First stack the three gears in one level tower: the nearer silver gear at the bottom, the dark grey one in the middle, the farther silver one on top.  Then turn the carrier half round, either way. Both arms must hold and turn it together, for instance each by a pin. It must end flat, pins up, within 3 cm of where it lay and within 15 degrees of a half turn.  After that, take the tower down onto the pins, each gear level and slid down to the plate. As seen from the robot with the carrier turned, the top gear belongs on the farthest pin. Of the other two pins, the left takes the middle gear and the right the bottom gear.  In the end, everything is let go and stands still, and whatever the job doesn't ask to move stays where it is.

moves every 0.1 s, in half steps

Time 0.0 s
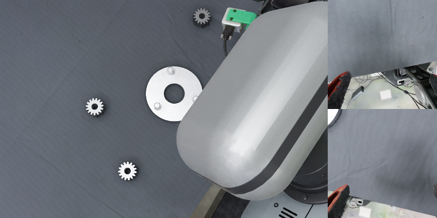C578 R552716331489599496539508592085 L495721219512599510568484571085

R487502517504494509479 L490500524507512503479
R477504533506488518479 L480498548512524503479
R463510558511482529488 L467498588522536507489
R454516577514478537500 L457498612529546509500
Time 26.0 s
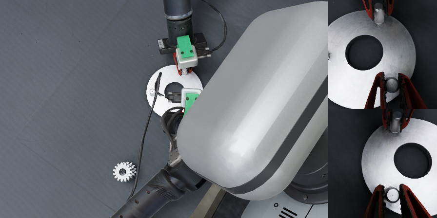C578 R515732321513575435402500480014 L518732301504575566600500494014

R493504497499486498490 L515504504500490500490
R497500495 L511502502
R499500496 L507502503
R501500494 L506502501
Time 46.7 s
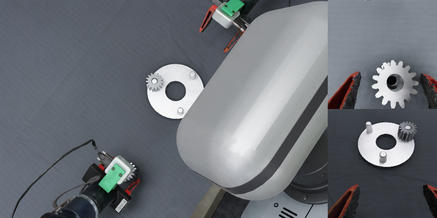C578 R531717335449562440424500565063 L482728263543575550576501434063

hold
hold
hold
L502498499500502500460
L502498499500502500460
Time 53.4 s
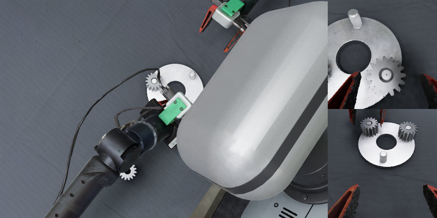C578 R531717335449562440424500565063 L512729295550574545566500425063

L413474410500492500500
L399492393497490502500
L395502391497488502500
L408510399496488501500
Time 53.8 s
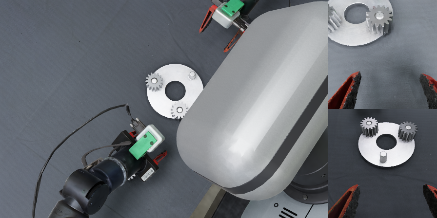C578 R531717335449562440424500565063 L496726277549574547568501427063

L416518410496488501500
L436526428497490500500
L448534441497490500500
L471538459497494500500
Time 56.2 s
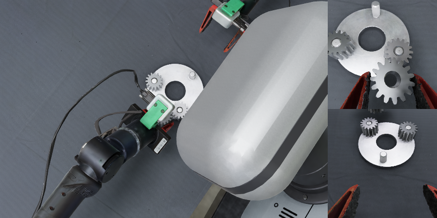C578 R531717335449562440424500565063 L505723296546575546573497432042

L583474623506506501490
L579480611506508501490
L571488597504508499490
L550500570
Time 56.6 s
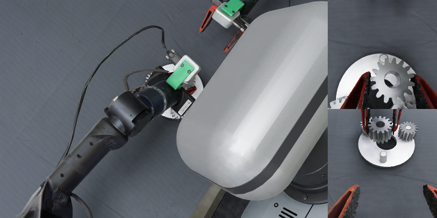C578 R531717335449562440424500565063 L518722315548575546571498430042

L534510547
L516508523
L509500509
L503494505
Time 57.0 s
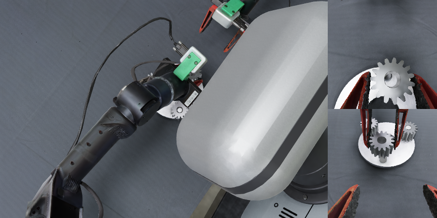C578 R531717335449562440424500565063 L520724319548575546571498429042

L501492504
L501492504
L499492506
L501492504
L501494504
hold
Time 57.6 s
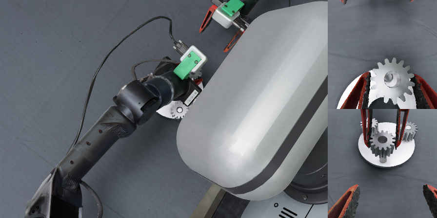C578 R531717335449562440424500565063 L520723319548575546571498429042

hold
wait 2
L500504503500504500490
L501508504500508500490
L501510504499508498490
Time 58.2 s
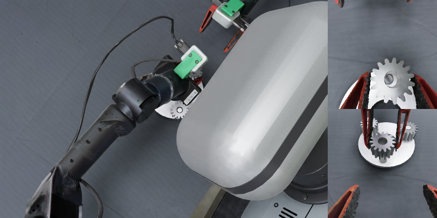C578 R531717335449562440424500565063 L521724320550574545567499426042

L499512506497508500490
L500510503498506501490
L501508502500506500490
L500508497499506498490
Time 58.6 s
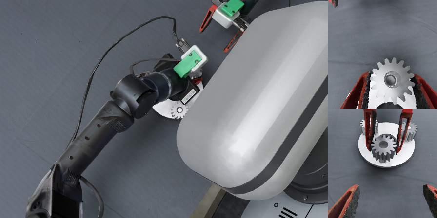C578 R531717335449562440424500565063 L521725320552574542563500422042

L499508498497506500490
L499510498497508500490
L500512500499510498490
L500508500
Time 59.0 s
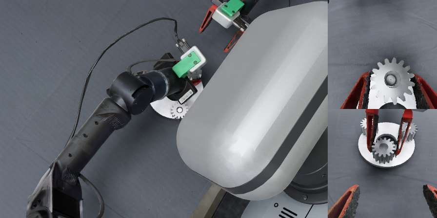C578 R531717335449562440424500565063 L521727320555574539558500419042

L500504500
L499504498
L499504498
L499504498
L499504498
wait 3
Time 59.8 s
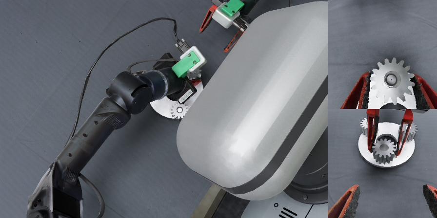C578 R531717335449562440424500565063 L521727320555574539558499419042

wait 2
L500508500
L501514502
L501520502
L503522500
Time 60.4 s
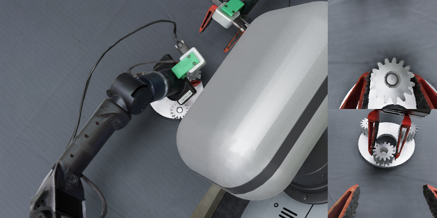C578 R531717335449562440424500565063 L521730320555574538558498419042

L503516500
L503512500
L500506500
hold
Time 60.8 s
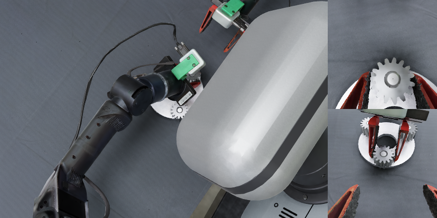C578 R531717335449562440424500565063 L521732320555574538559498419042

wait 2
L501500502501500502522
L500500500500500500522
L500500500500500500519
hold
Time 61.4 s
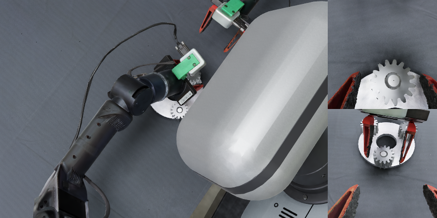C578 R531717335449562440424500565063 L521732321555574539559499419063

hold
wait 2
L489478491
L476454483
L438438461
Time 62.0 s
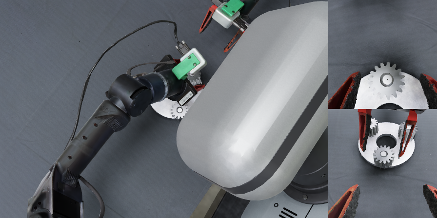C578 R531717335449562440424500565063 L520726318557573538558498418063

L406434444
L391446437499498506500
L393460439499496506500
L417476453
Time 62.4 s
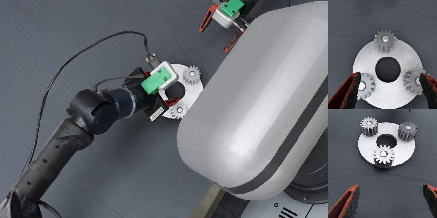C578 R531717335449562440424500565063 L504716307556574537557499418063

L437486466
L467492482
L485496493
L496498498
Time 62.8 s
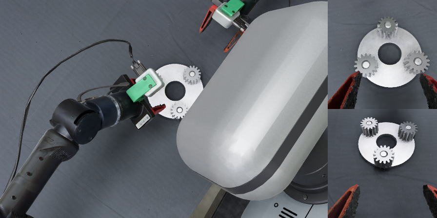C578 R531717335449562440424500565063 L498715304555575538558499419063

L497498500
L496498498
L496498498
hold
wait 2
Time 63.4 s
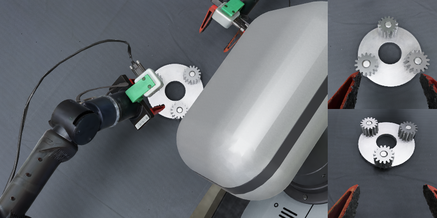C578 R531717335449562440424500565063 L498715304555575538558499419063

hold
hold
hold
hold
